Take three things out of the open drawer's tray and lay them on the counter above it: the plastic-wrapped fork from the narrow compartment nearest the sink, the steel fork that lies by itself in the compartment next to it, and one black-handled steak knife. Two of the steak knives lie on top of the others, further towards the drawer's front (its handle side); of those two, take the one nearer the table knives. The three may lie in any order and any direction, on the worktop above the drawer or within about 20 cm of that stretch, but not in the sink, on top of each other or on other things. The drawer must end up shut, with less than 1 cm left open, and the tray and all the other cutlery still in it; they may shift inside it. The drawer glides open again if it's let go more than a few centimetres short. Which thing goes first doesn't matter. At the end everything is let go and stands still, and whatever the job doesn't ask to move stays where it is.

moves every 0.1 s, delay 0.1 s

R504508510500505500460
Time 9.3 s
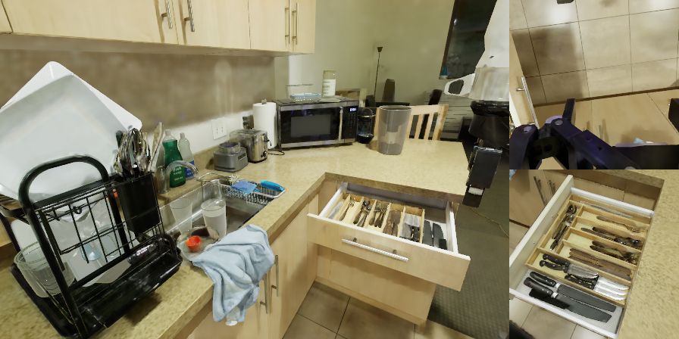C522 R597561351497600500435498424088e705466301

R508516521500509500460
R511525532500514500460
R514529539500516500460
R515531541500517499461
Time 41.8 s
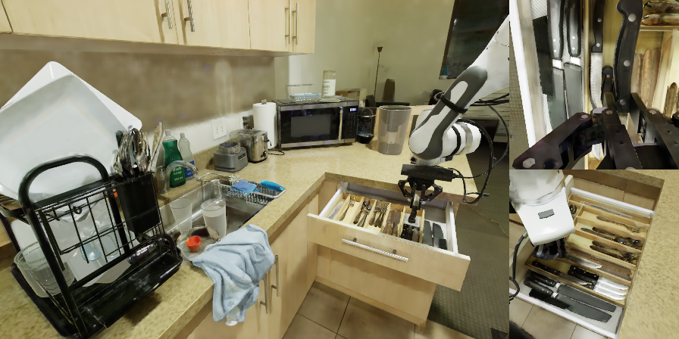C522 R641624448501600500417501555019e656473372

R517485519
R521482522
R524479524
R527476528
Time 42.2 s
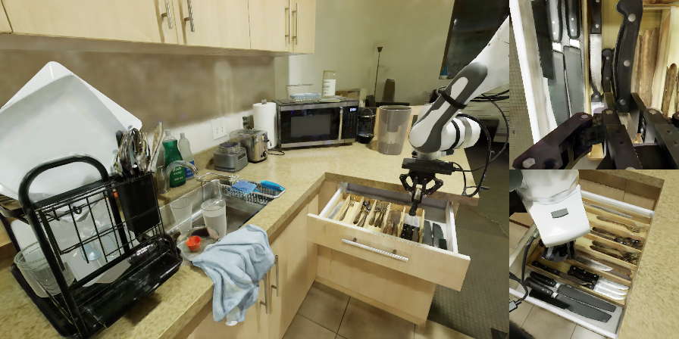C522 R646620455501600500418501557019e658473372

R522480521
R523482523499497501490
R523484525499497501490
R526485530499497501490
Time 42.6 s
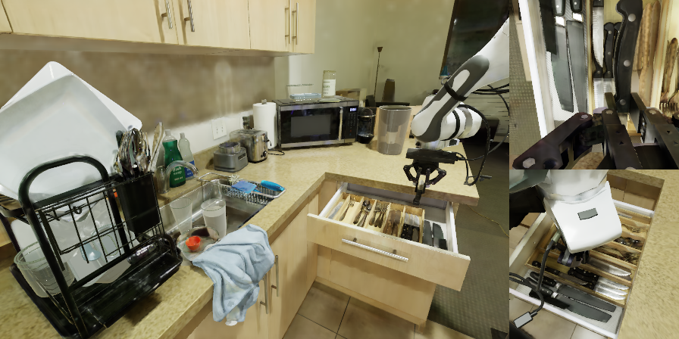C522 R653615463501600500418501558019e660473373

R521490525499497501490
R523495528499497501490
R523499531499497501490
R526500536499497501490
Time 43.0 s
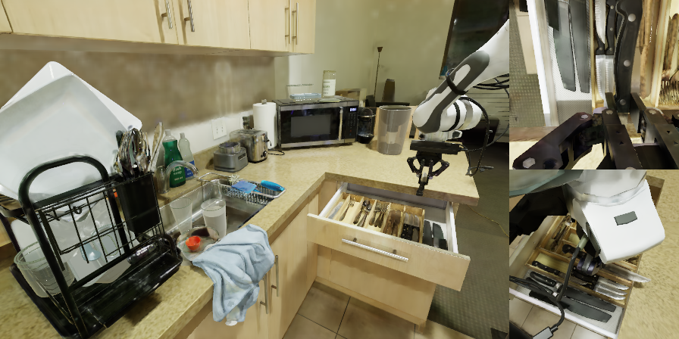C522 R660610471501600501418501558019e663475375

R520501529499497501490
R521502531499497502490
R521503533499497502490
R524503537499497502490
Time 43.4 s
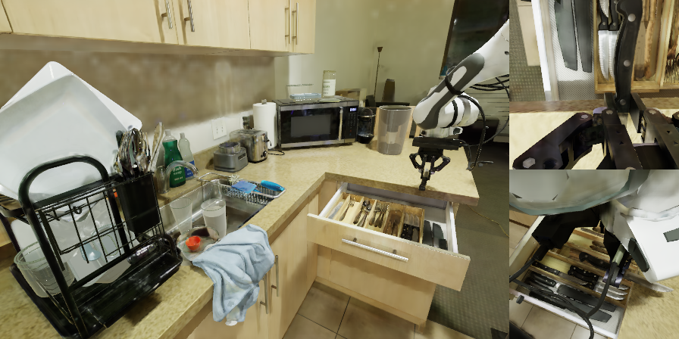C522 R667610480502600501418501558019e665479380

R518503530499497502490
R519503532499497503490
R520503534499497503490
R523503539499497503490
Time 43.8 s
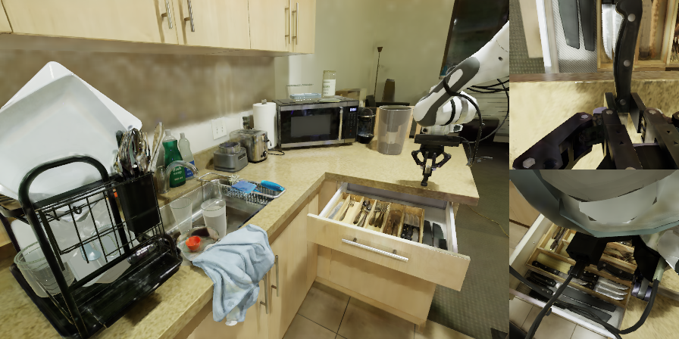C522 R674610488503600500418502557019e667484386

R517503532499498504490
R518504534499498504490
R518504536500498504490
R521503541500497504490
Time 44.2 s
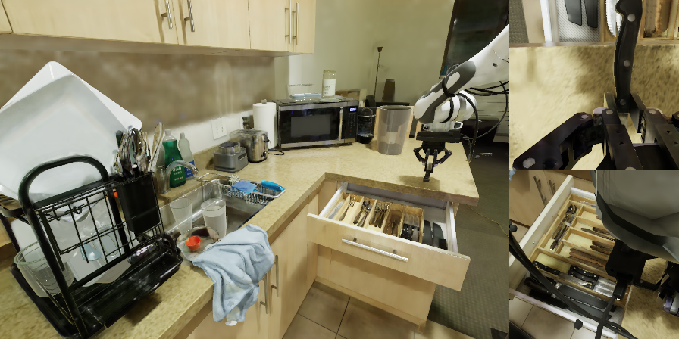C522 R682610497504600500418503558019e669490391

R515504533500497504490
R516509534500497504490
R514513533500497504490
R513514533500497505490
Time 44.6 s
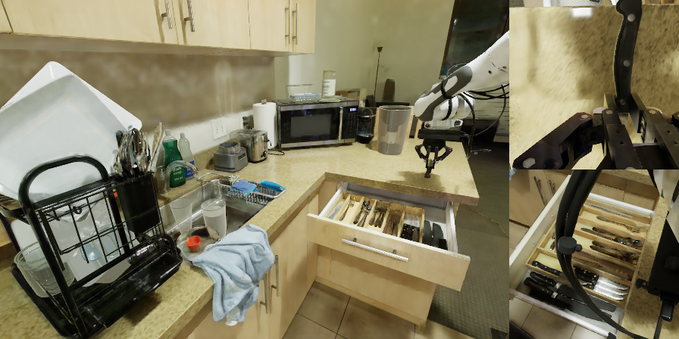C522 R689610506504600500418504557019e672498396

R509512527500497505490
R505516521500497505490
R500517515500497505490
R497518511501498505490
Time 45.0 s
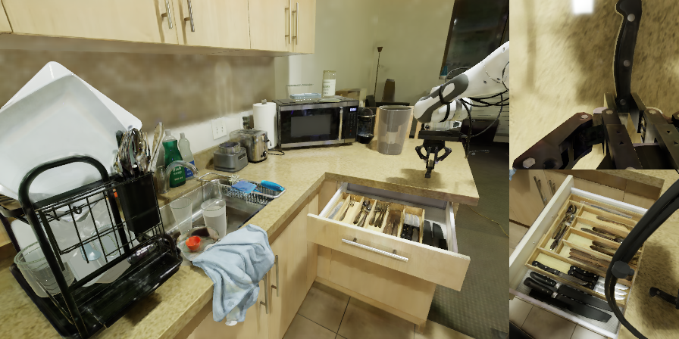C522 R694614512505600499418504557019e675507401

R496516509501498505490
R496513508501498505490
R496511507501498505490
R495511506501498505490
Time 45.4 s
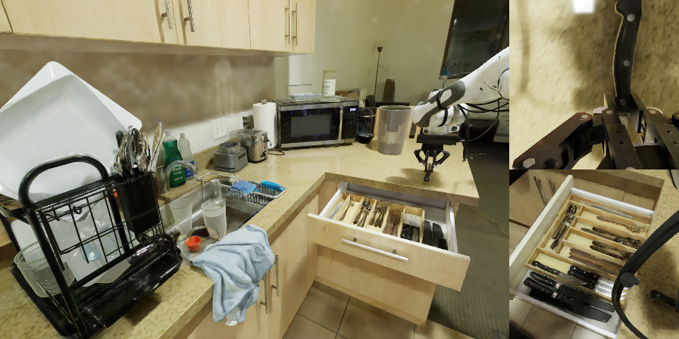C522 R694618514505600499418505557019e675512402

R495511505501498506490
R495511505501498506490
R495508504501498506490
R495505504501498505490
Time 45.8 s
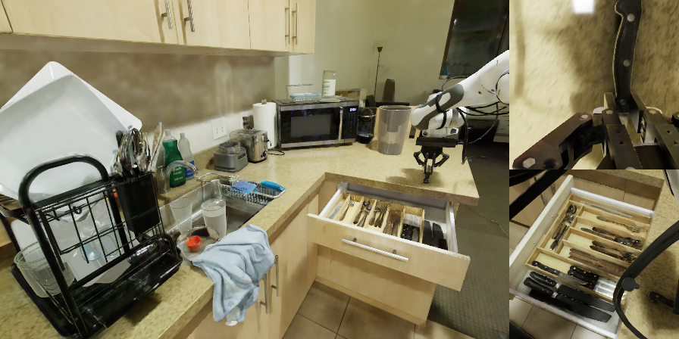C522 R694621514505600498418505557019e675514403

R494502504502498505515
R494501504502498505515
R494501504502498505515
R494501504502498505507
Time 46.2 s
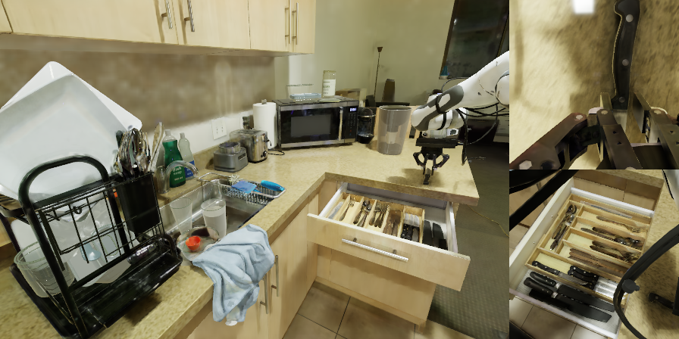C522 R694622514504600498418505557030e675515403

R496501504501498505500
R498501503501498503500
R500501502
hold
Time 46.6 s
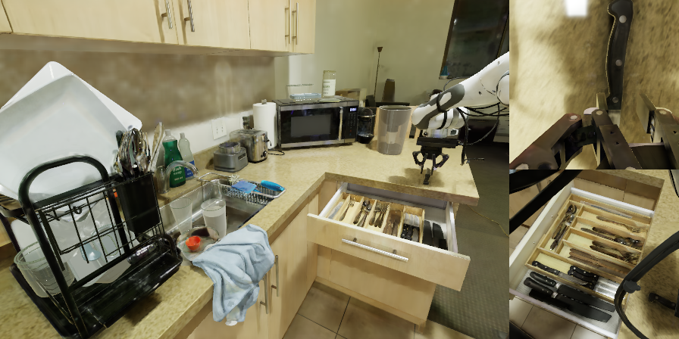C522 R693621515500600499417501556033e676515403

R499502501
R499501501
hold
hold
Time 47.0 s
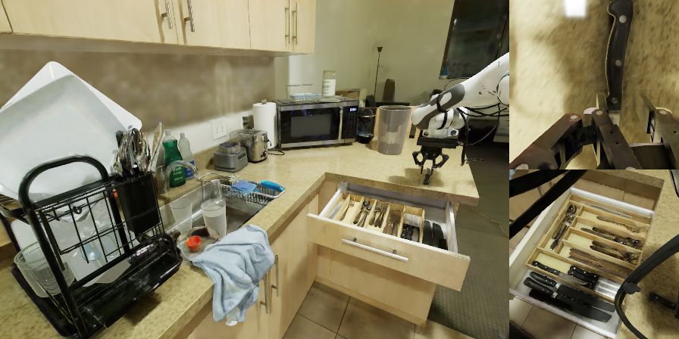C522 R693622515500600499417500555033e676515403

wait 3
R499485497
R497470495
R486458490
R475449485500501499500
R462462478
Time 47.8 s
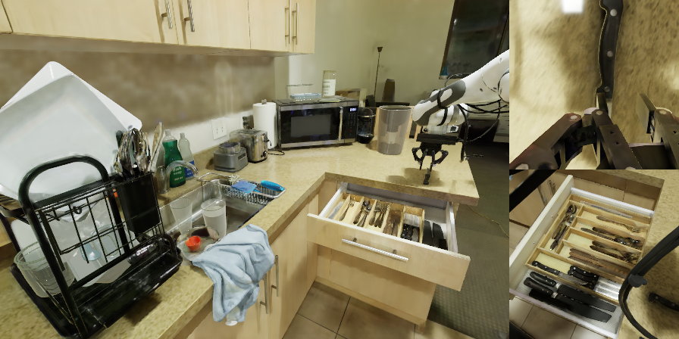C522 R691616517500600502416499555033e676513402

R455477474499502498500
R453492473498502497500
R467499476499502497500
R469502478500503496500
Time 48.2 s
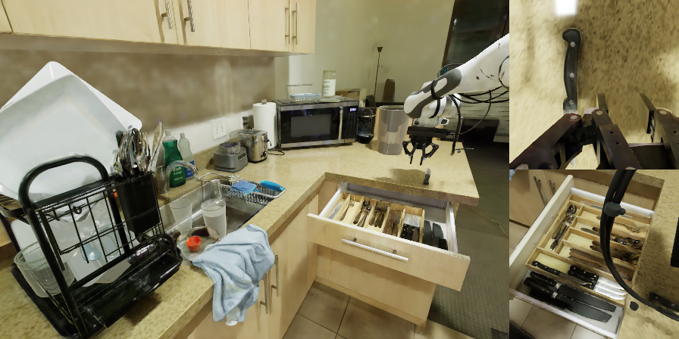C522 R677609515499600503415497553033e670505399

R470502480500503496500
R465501480501503496500
R473498482500503496500
R471498482501503495500
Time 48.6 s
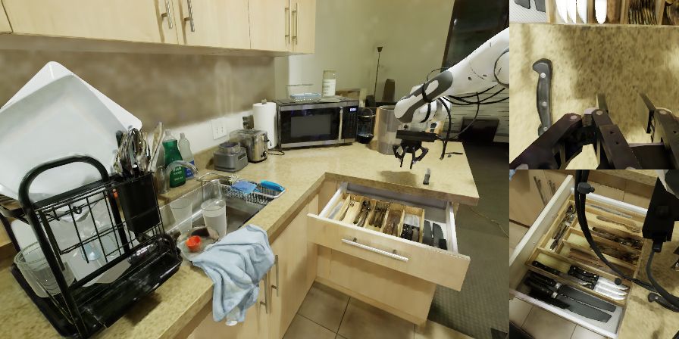C522 R665612513499600504416497554033e665503398

R470497482501503495500
R466498482501502495500
R474498483501502495500
R473498483501502495500
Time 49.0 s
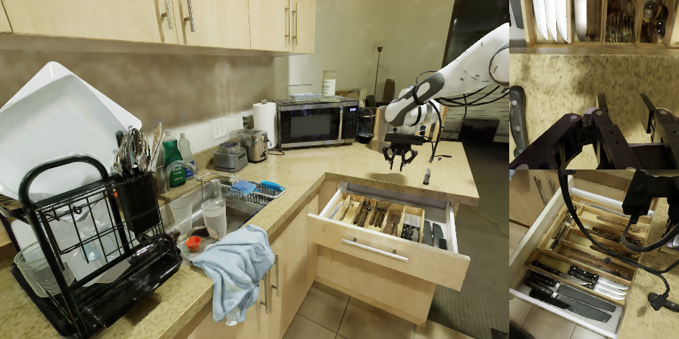C522 R653613511500600506416497554033e659501396

R472498483501502495500
R467499483501502494500
R475498485501502495500
R473498485502502495500
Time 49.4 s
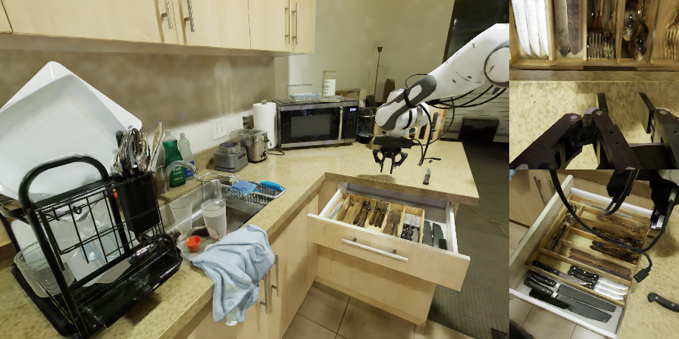C522 R641614508501600507416497554033e654501395

R472499486502503495500
R468500485502503494500
R476499487502502495500
R474502486502502495500
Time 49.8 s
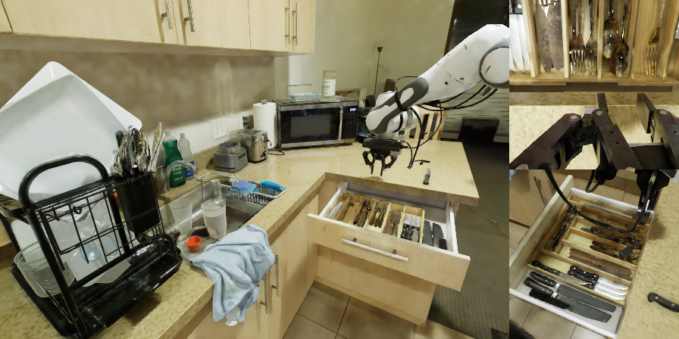C522 R630615506503600508416498554033e649501393

R473506485502502495500
R470509484502502494500
R477508487502502495500
R477511485502502495491
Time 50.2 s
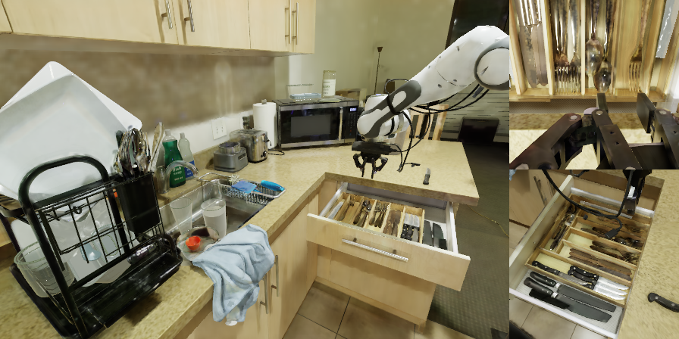C522 R618616503504599510416498554033e644501392

R477514484502502495491
R474517481502502496493
R481514484502502496500
R481516482501502496500
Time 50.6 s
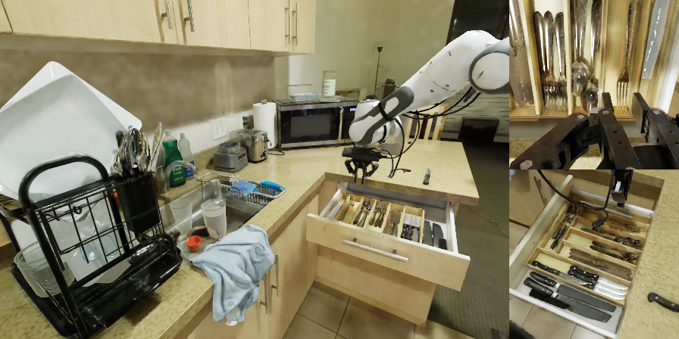C522 R608621498504599510416498554024e639503390

R483516482501502496500
R484516482501502496500
R486515484501502496500
R490512486502502496500
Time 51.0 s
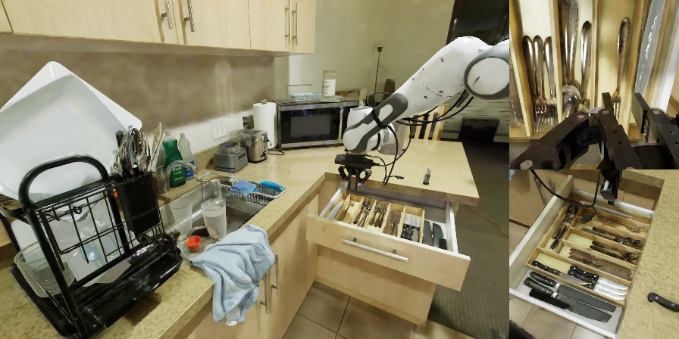C522 R601626494505599510416499554024e636505389

R494509489502502496500
R497507490502502496500
R499505491501502497500
R500504492501502497500
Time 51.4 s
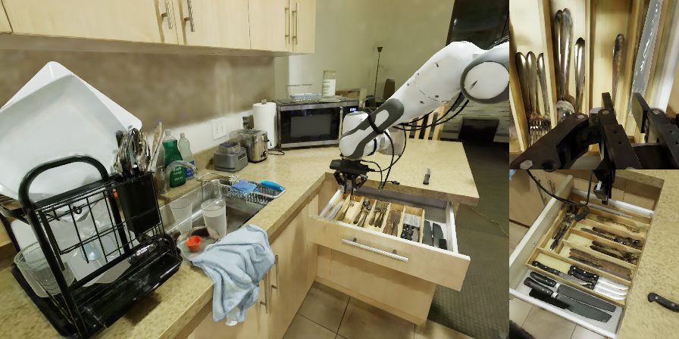C522 R596629491505599510416499554024e633507388

R500504492501502497500
R499504492502502497500
R498504492502502497500
R500504492501501497500
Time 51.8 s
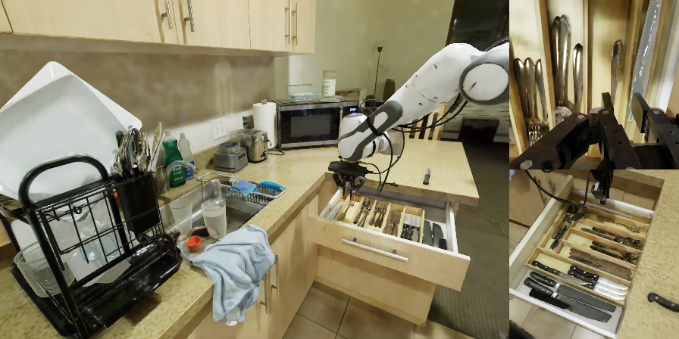C522 R594631490505599510416499555024e632507388

R502502493501501497500
R505501495501502497500
R506499496501502497500
R506499496501502497500
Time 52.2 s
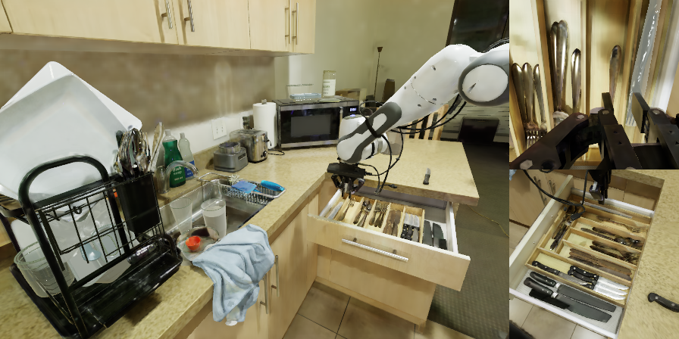C522 R593632489505599510416499554024e632508388

R506499496501502497500
R506499496501502497500
R505499496501501497500
R503498497
R502497497
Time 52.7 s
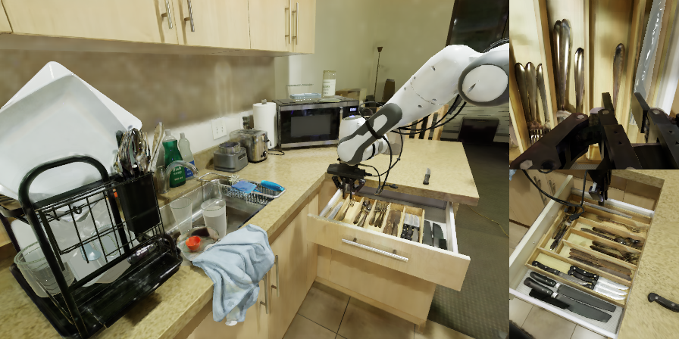C522 R594632488507599511417500556024e631508387

R501497498
R501496499
R501497499
R501498499
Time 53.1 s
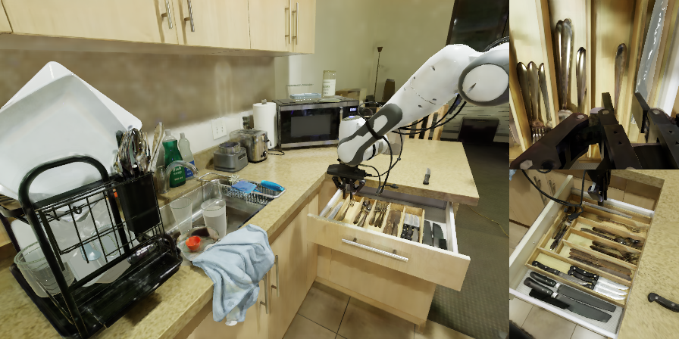C522 R594632488508599511417501556024e631507387

hold
hold
hold
hold
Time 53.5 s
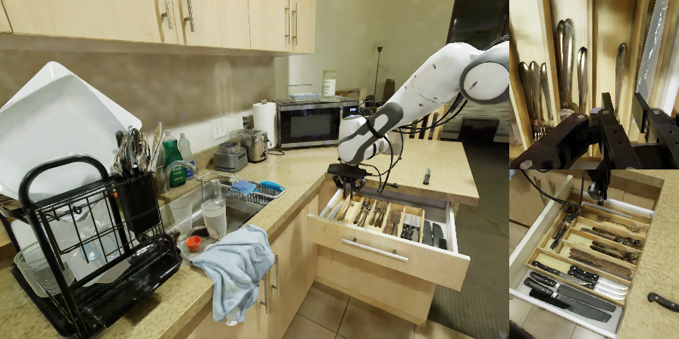C522 R595631488508599511417501556024e631507387

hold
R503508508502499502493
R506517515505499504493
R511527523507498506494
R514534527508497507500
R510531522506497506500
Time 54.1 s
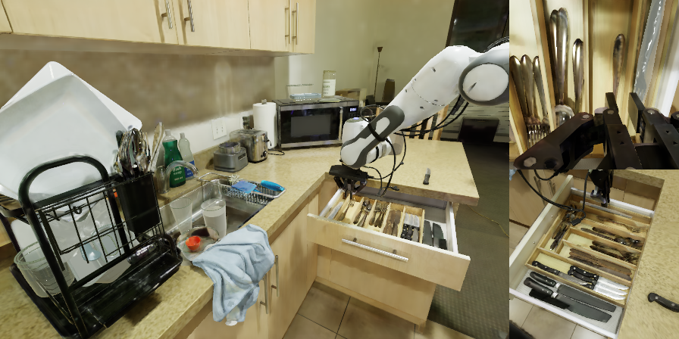C522 R597634491506598517417495555017e632508388

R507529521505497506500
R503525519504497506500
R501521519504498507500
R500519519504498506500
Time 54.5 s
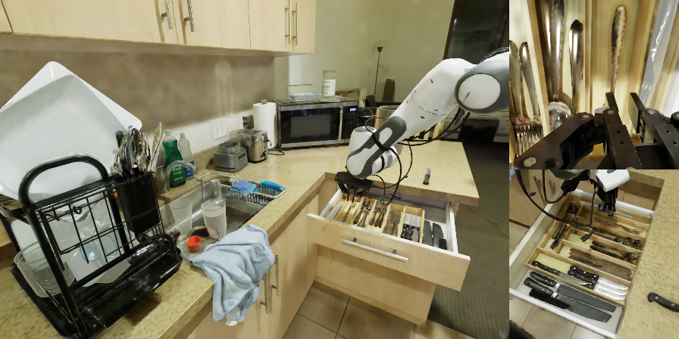C522 R601641496502597523416489554017e634512391

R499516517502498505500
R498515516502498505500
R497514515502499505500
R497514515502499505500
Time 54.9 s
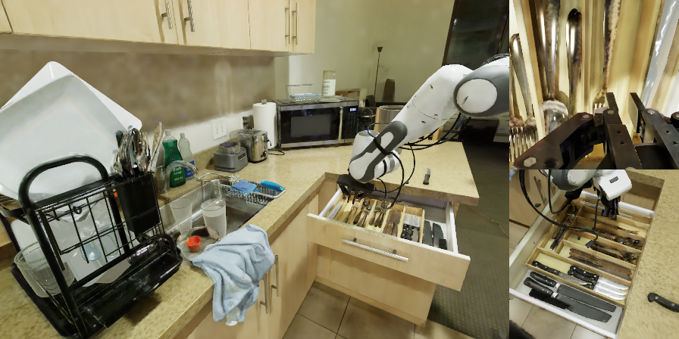C522 R602644499499597526416485552017e636515393

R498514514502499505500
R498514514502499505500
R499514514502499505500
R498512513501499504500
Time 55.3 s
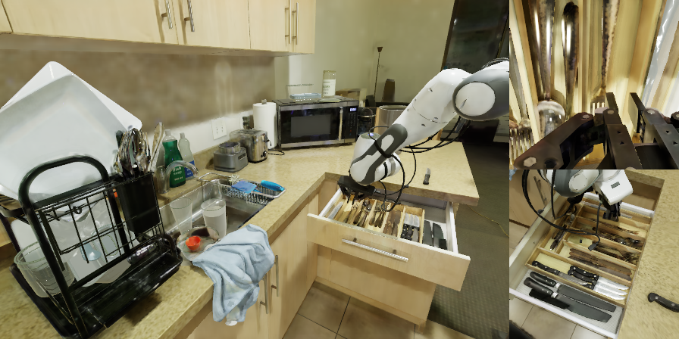C522 R603646501497596528416482552017e637517394

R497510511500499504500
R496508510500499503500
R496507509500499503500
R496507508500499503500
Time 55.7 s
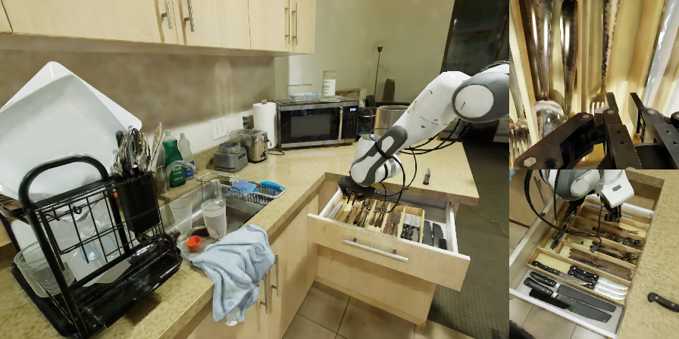C522 R603647502496596529416481551017e637518395

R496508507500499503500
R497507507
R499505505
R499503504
